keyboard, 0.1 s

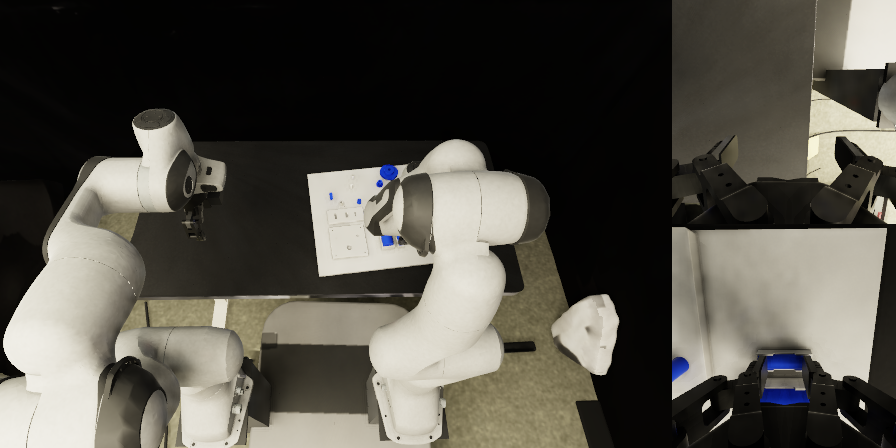R 208 1099 601, 0 100 0, 12 0 -99, 32. L -311 843 497, 0 100 -4, 3 -4 -100, 85. Camera 1140, 1 86 50, 100 -1 0

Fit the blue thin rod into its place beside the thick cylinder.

R> r9 w2
